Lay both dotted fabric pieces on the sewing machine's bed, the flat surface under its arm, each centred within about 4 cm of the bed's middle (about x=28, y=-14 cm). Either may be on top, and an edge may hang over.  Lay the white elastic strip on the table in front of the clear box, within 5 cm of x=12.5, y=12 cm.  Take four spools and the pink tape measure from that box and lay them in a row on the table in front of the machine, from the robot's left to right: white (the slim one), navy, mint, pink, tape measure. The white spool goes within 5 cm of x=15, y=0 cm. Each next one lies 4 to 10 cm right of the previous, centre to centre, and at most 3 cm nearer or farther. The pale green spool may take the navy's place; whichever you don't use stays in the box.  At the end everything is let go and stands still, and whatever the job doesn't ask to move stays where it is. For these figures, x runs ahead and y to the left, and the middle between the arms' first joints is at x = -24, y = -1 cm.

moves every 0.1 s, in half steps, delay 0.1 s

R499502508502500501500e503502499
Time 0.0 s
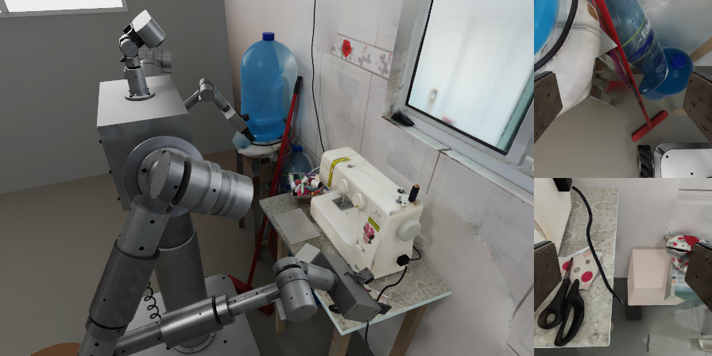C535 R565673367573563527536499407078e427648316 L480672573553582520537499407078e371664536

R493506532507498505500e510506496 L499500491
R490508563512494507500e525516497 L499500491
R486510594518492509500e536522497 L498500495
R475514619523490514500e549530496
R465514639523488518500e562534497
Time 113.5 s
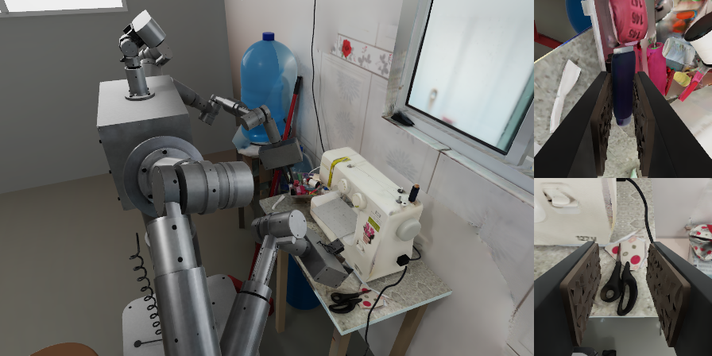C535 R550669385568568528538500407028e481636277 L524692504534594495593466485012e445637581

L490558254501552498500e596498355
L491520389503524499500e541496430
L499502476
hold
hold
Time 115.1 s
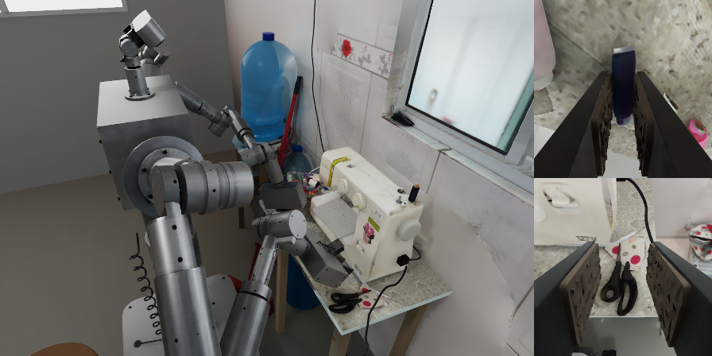C535 R550669385568568528538500407028e481636277 L524707465532594486585465460016e460639558

L500500500
hold
hold
hold
L498492506
L495484511
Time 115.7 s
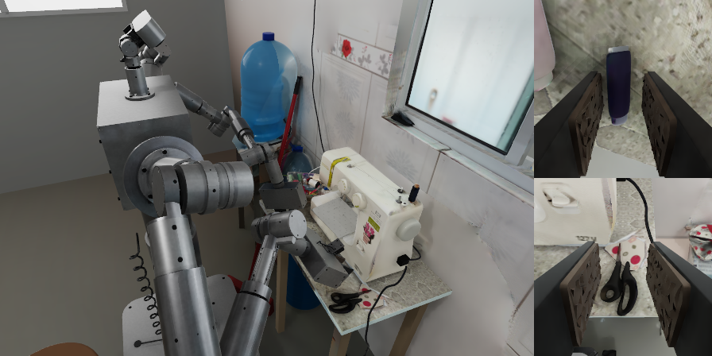C535 R550669385568568528538500407028e481636277 L524707465532594486585465460024e460639558

L493478506507512503500
L494474500517522507500
L500478496513516505500
L496480498513516505536
L492478503519524506536
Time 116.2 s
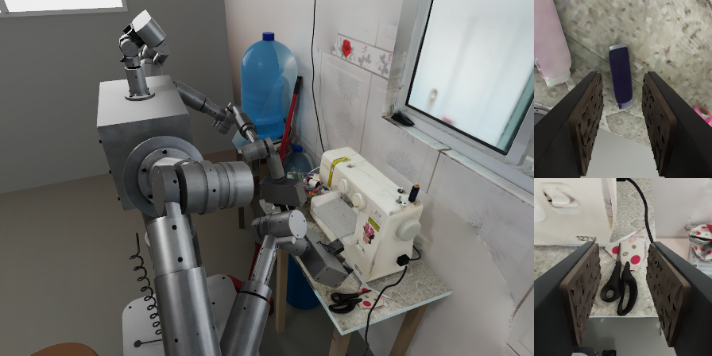C535 R550669385568568528538500407028e481636277 L522703466527596490581472449024e465635557

L497482501512516503518
L501492498
hold
hold
L499496513504504495500e494504510
L497480544510518485500e476514531
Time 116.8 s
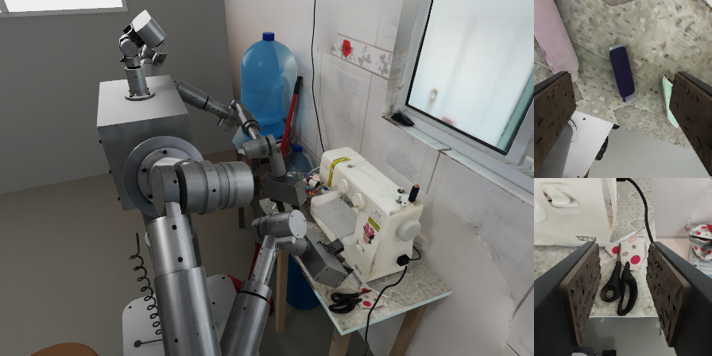C535 R550669385568568528538500407028e481636277 L521699467525597495575478438060e468631555

L495458576519532475500e457524558
L492444594524536469500e444526568
L489442586523530470500e444522564
L488460560516516483500e462514541
L494484526505506493500e484506517
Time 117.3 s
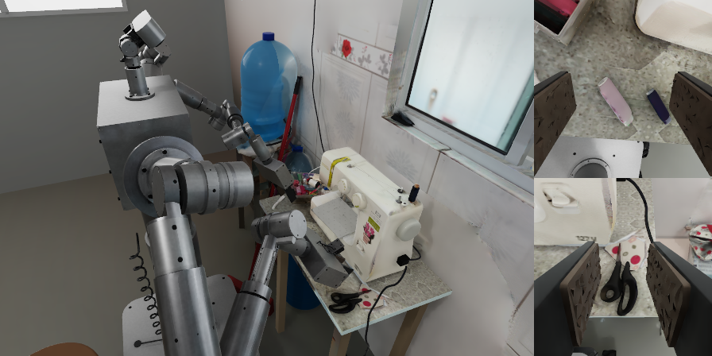C535 R550669385568568528538500407028e481636277 L519687485545589503550477417060e458636567

L498498506
hold
hold
hold
L507502505501502498500e494504504
L521508524501508492500e469512522
